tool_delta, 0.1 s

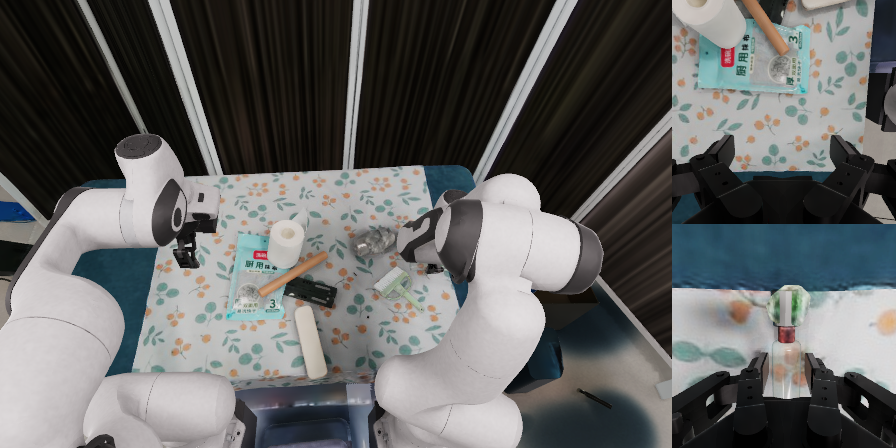R 311 1073 567, 0 100 -1, 10 -1 -99, 34. L -291 789 452, 1 100 2, 5 2 -100, 85. Camera 1104, 2 83 55, 100 -3 0

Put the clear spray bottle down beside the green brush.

R500501499500500500541 L500500500
